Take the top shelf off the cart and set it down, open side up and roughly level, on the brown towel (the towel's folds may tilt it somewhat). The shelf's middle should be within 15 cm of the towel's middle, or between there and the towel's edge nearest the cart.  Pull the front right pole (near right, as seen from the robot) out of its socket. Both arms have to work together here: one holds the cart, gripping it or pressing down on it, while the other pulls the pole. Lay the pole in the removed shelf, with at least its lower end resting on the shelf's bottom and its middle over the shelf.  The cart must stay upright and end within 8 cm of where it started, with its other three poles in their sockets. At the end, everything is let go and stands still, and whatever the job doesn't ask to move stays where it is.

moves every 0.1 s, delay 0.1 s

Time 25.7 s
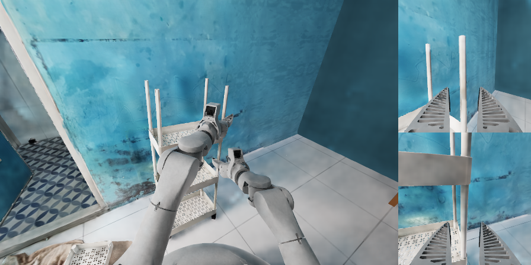C531 R523634410475539588597506525066e549607249 L528574414540510591591503460064e452601273 E500533

R496502510500499500460 L504496510501500500460
R498500503500499500460 L502496504501500500460e497497506
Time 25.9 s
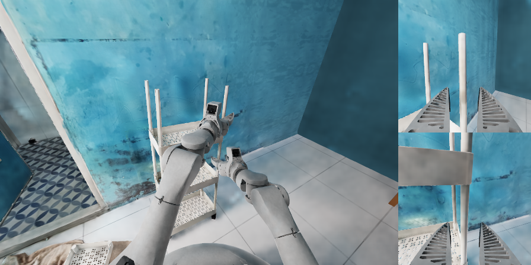C531 R523635412475539588597506525046e549607251 L529574416540510591591503460045e452600274 E500533

R499499500500500500460 L501497501500500500460
R499500500500500500479 L500498500500500500480
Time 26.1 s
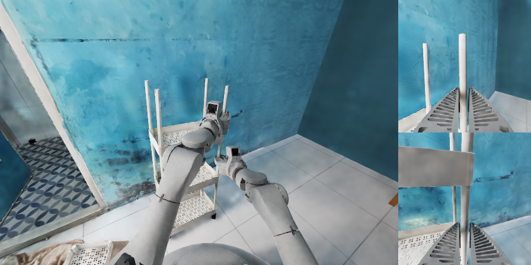C531 R523634412474539588597506525019e549607252 L529574416540510591592503460017e452599275 E500533

R499500500500500500485 L501498499500501500487
R499500499500500500485 L501499499501501500487
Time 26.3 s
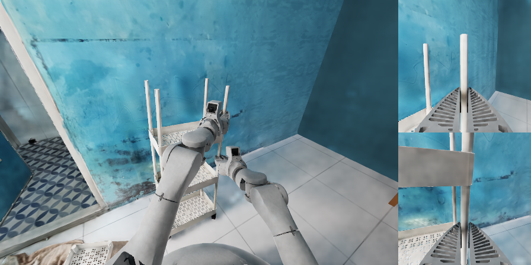C531 R522634412474539588597506525016e549607252 L529574417540510591592503460014e452599275 E500533

R499500499500500500485 L501499499501500500487
R500501500
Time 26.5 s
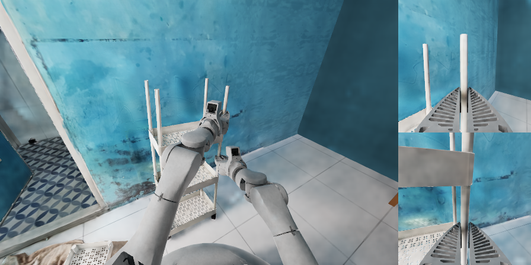C531 R522634412474539588597506525016e549607252 L529574416540510591591503460014e451599275 E500533

R500501500
hold
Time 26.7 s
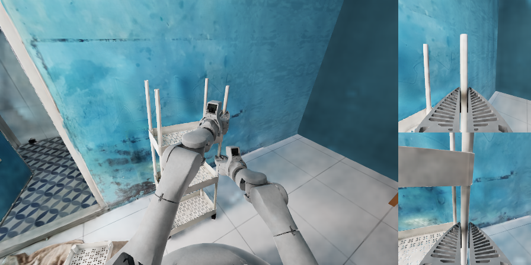C531 R522634412475539588597506525016e549607252 L529574416540509591592503460014e452599275 E500533

R500500500
L501494501
L502488501
L502483501
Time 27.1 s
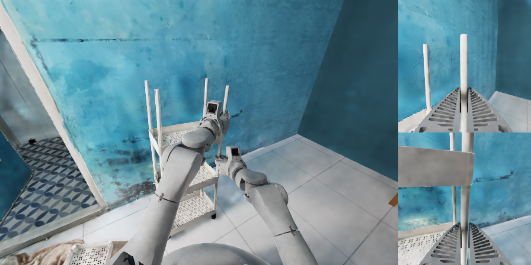C531 R523634412475539588597506525016e549607252 L529573417540510591592504460014e452599276 E500533

L501478501
L501482501
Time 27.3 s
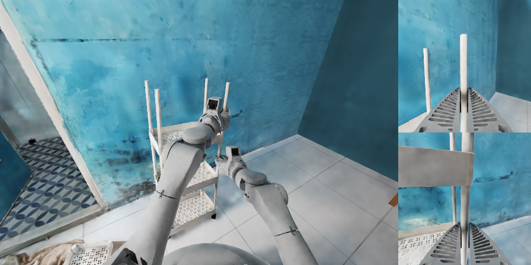C531 R523634412475539588597506525016e549607252 L530568417540509591592504460014e453598278 E500533

L501483502
L500483502e497491514
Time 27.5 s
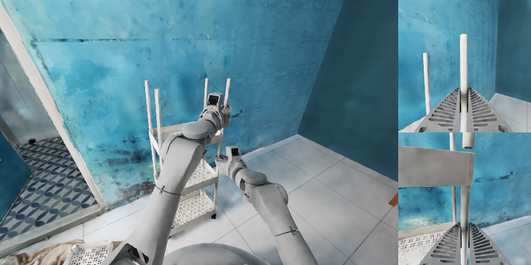C531 R523634412475539588597506525016e549607252 L530565417540509591591504460014e453596280 E500533

L499483502e496491514
L497490503
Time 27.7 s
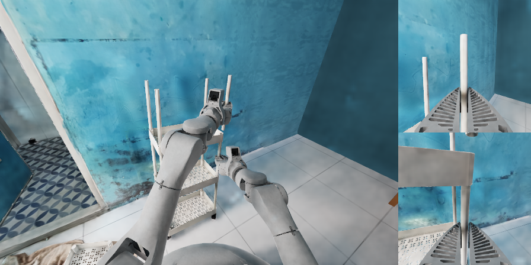C531 R523634412475539588597506525016e549607252 L531562417540509591591503459014e453595281 E500533

L498497502
L498501501
